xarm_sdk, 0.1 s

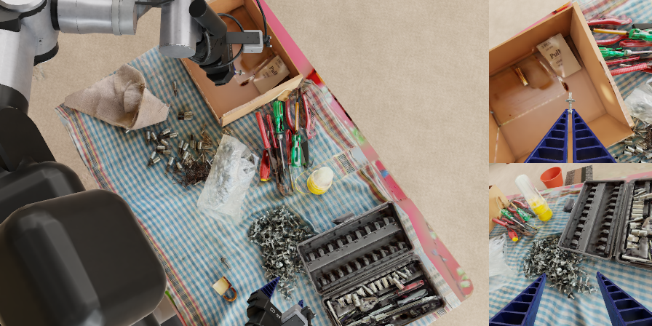R 281 -199 102, 71 36 -60, 24 -93 -27, 71. L 438 283 119, 33 -18 -93, -46 -89 1, 7. Camera 221 -117 1274, 11 17 -98, 85 -53 0
right.set_servo_cartesian([281.2, -198.8, 102.2, -156.2, -48.8, -3.8])
right.set_gripper_position(586)
left.set_servo_cartesian([438.0, 283.1, 119.3, 179.4, -22.2, -27.3])
left.set_gripper_position(61)

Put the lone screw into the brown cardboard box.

right.set_servo_cartesian([279.2, -192.2, 99.8, -158.6, -54.4, 3.0])
right.set_gripper_position(591)
left.set_servo_cartesian([444.8, 291.1, 86.4, 180.0, -22.1, -27.2])
left.set_gripper_position(0)
